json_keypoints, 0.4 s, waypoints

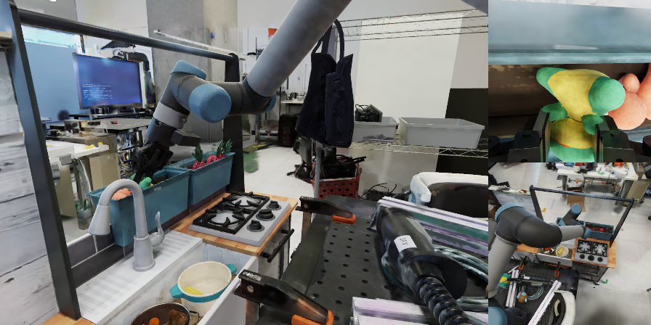R 818 -133 286, 37 26 -89, -15 96 21, 25. Camera 274 355 502, 45 -86 -25, -89 -46 0
{"arm": {"points": [773.4, -163.6, 393.3, 821.2, -154.6, 281.3, 814.4, -111.1, 291.0]}}

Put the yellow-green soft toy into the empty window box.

{"arm": {"points": [774.8, -164.3, 381.4, 824.7, -169.4, 266.3, 813.5, -97.9, 282.1]}}
